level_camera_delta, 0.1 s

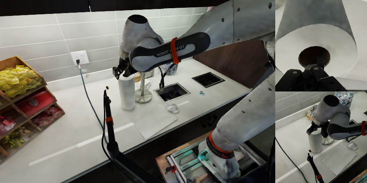R -96 385 588, -30 91 28, -74 -4 -67, 59. Camera 680, 0 65 76, 100 0 0

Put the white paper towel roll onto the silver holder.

R499509505504500499501
